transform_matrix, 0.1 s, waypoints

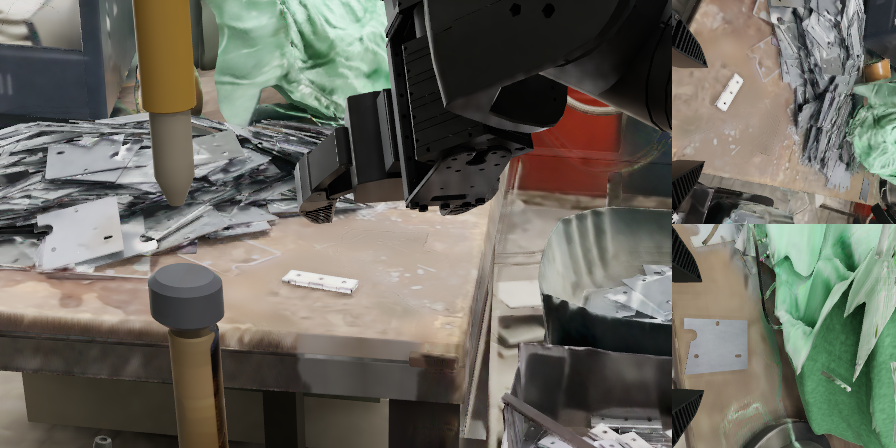R 546 -409 50, 64 2 -77, 3 -100 0, 82. L 496 189 99, 41 -68 -61, -86 -50 -1, 76. Camera 254 887 387, 34 -86 -38, -93 -36 -2
right matrix: 0.766 0.032 0.642 0.546 0.021 -0.999 0.024 -0.409 0.642 -0.005 -0.766 0.050; gripper: 0.082
left matrix: 0.298 -0.863 0.407 0.496 -0.534 -0.505 -0.679 0.189 0.791 -0.015 -0.611 0.099; gripper: 0.076

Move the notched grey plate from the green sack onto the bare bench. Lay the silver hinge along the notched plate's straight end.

right matrix: 0.765 0.030 0.643 0.547 0.020 -1.000 0.022 -0.410 0.644 -0.004 -0.765 0.052; gripper: 0.083
left matrix: 0.217 -0.932 0.292 0.521 -0.582 -0.363 -0.727 0.178 0.784 -0.012 -0.621 0.094
